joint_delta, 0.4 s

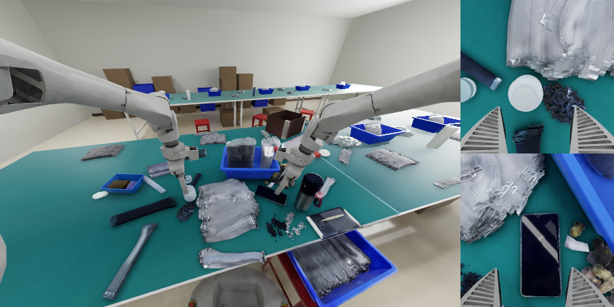R joints 76 -44 -149 -103 82 -37 25, 512 -210 110, 10 20 -97, 89 -45 0, 90. L joints -74 45 140 -103 -65 54 -38, 495 272 131, 0 0 -100, -92 -39 0, 91. Base. Camera 52 26 628, 82 2 -57, 2 -100 -1

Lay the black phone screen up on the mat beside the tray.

R477490523528477497516502 L500500500500500500500501 B500500500
